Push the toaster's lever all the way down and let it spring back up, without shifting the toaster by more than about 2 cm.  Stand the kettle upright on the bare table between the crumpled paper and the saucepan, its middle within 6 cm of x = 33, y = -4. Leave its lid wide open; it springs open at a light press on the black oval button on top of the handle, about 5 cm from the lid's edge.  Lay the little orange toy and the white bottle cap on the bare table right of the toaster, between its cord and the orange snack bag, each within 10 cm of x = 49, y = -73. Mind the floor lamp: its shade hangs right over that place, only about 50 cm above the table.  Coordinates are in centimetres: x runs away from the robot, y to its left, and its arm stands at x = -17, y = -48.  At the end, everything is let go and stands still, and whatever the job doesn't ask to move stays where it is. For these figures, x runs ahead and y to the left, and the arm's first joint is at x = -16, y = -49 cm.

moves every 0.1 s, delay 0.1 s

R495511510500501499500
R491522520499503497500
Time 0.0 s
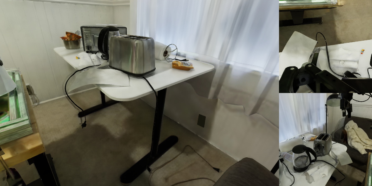C529 R432461416460591504450474583088e366397342

R483539536498505495492
R477552548498508494492
R472561555498509493488
R470566557498510493494
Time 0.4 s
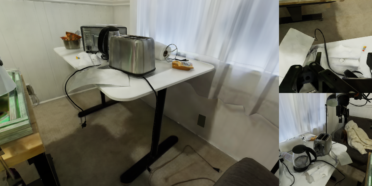C529 R427474428465594504452479585078e365396344

R471567557498511492489
R472566557498511492494
R472566557498512491489
R473565557498512491494
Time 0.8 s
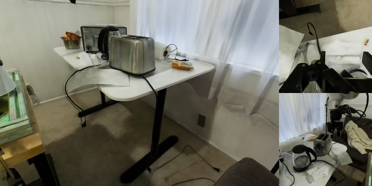C529 R418494445475597504459486590066e368396350

R473565558497513490487
R474565558497514490492
R475566558497512492492
R475567559498509494500
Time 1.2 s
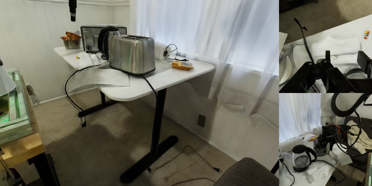C529 R410511460484599504468491594052e373396360

R475568561498507495500
R475568564499507496500
R473568565499508496500
R472568565499508496500
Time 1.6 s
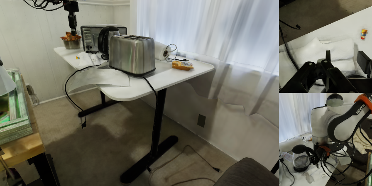C529 R400533476493600502474496597051e386401379

R474564562498509496500
R477561559498509495500
R483550551499508496500
R488540543500507496500
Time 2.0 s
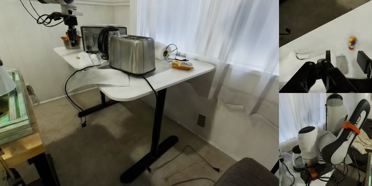C529 R392549489497600500480500598051e395410396

R496524530500505497500
R502511520501503498500
R505502513501502498500
R506498508
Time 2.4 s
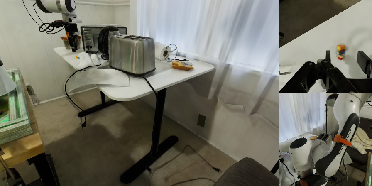C529 R389558497498600499484501599051e396418406

R505497505
R503498504
R502498502
hold
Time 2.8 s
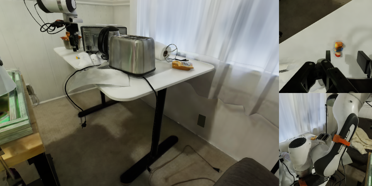C529 R390557498499600500485500599051e396418406

hold
hold
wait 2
R502513498
R503526498
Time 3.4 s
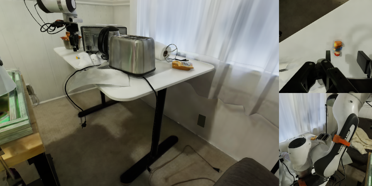C529 R390557498500600500485500599051e396419407

R502534498
R500537501
R499535505
R498531507
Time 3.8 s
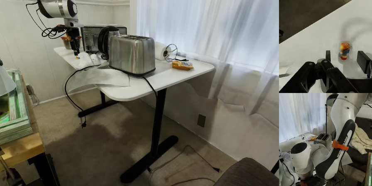C529 R391565496501600498485502599051e396422409

R498521507
R498512507
R498503507
R499498506
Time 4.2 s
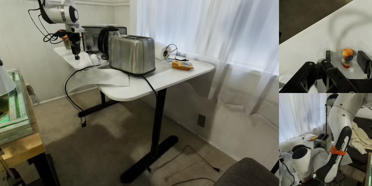C529 R391571497501600497485503599051e397425413

R498498505503500501460
R498499503502500501460
R498499503502500501460
R498499503502500501463
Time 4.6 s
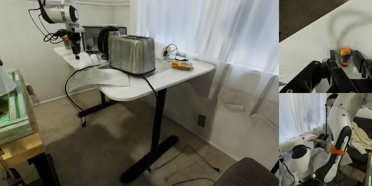C529 R391571498501600498485502599027e397426413

R498500502502500501473
R498500501502500501479
R498500501502500501479
R498501500501500501479
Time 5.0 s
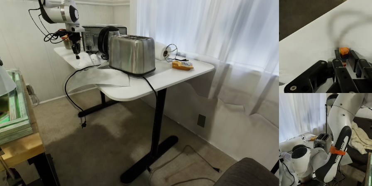C529 R391570498501600499485501599022e397426413

R498501498
R499501498
R499501498
hold
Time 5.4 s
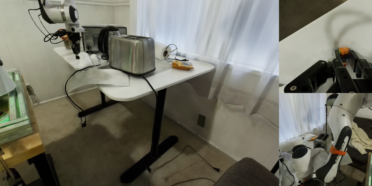C529 R391571498500600500485500599022e397425412

R500490499
R500479499
R500465499
R500452498
R501458494
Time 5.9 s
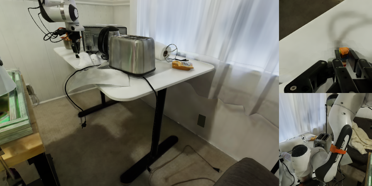C529 R391566500500600502486498599022e396423411

R501469490
R501482488497499499490
R500491488497498500490
R500495490497499500490
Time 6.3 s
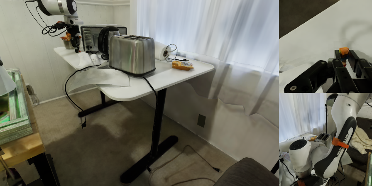C529 R391560500500600503486498599022e395420407

R501494492497499500490
R501493494
R501493496
R500495498
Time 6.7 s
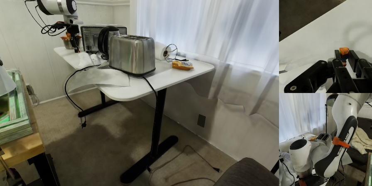C529 R391559498500600500486500599022e395419407

R500498499
hold
hold
R500502500
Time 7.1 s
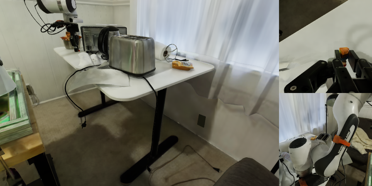C529 R391558498500600500485500599021e395418405

hold
R500501502
R500501502
R500501502
R500501502
R500501502
R503488494500499500490
R506474485500498500490
R515458467500496500490
R523445450500495499490
R534443433500494499490
